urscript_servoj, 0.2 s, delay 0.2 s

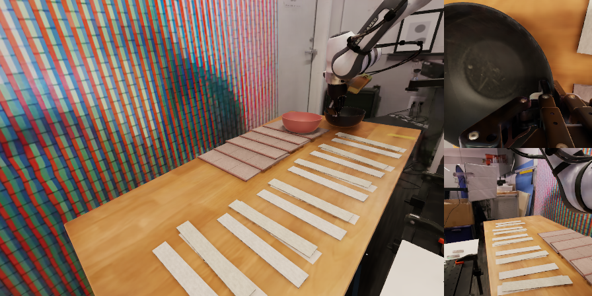R joints -29 35 4 -107 -22 145 -9, 582 -303 57, -1 -20 -98, -1 98 -20, 4. Camera 187 673 396, 71 -56 -43, -65 -76 -9
servoj([-0.5005, 0.6037, 0.0647, -1.8683, -0.3801, 2.5298, -0.1501])
rq_move(243)

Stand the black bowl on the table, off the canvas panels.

servoj([-0.4922, 0.5964, 0.0516, -1.8811, -0.3886, 2.5470, -0.1363])
rq_move(255)
